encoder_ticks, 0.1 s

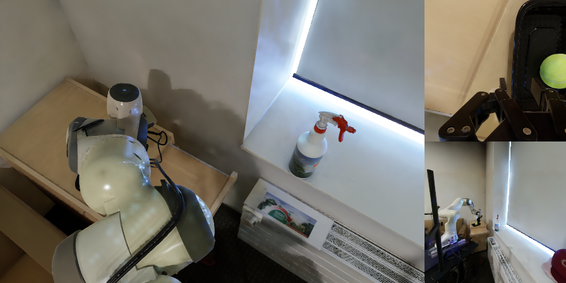R joints 20 49 -8 -87 26 139 10, 700 205 83, 5 20 -98, 26 94 21, 42. Camera 150 6 1024, 51 -8 -85, -15 -99 0
2278,2604,1962,1054,2340,3631,2167,42

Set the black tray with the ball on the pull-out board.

2277,2638,1969,1075,2343,3646,2167,42
